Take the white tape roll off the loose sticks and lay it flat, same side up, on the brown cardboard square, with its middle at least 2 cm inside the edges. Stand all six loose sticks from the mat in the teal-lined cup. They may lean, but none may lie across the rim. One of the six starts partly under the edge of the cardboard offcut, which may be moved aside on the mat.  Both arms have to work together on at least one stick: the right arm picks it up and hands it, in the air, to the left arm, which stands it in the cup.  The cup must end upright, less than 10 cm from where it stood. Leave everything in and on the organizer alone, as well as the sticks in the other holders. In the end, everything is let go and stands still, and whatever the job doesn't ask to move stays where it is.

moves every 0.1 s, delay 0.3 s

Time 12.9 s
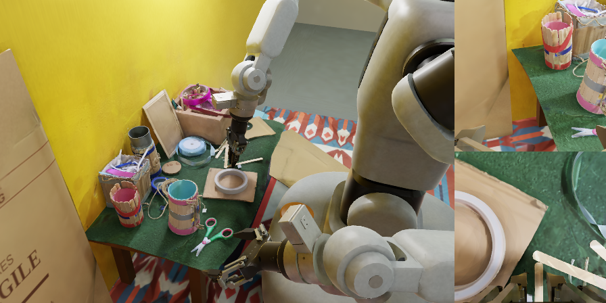C538 R505693479487599495466501594018e554549528 L495651366432556547557499582102e637620334

hold
R500501499
R500502499
R500503499
R500503500e491493490
R500502500e491492490
R499501503
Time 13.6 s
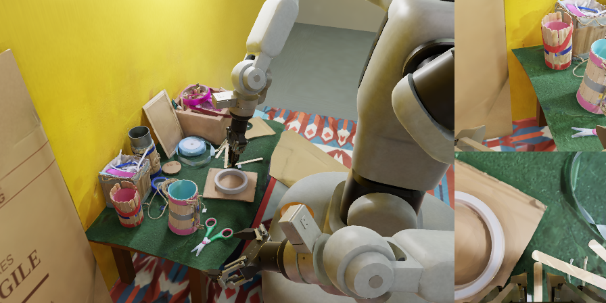C538 R505692479487599494466501594018e553549528 L495651366432556547557499582102e637620334

R499500502
hold
hold
hold
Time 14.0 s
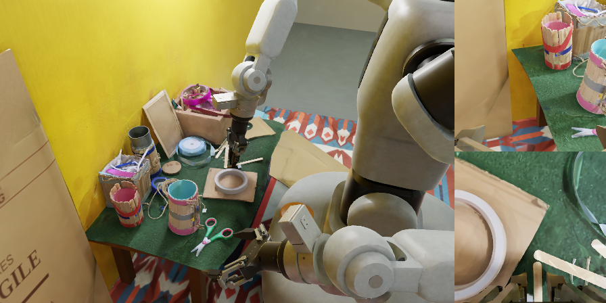C538 R506693479487599494466501594018e552547526 L495651366432556547557499582102e637620334

hold
R499501501500500500494
R500501501500500500494
R500501500501500500495
Re494494492
R501501499500500500487e495494493
R501501501500499500488
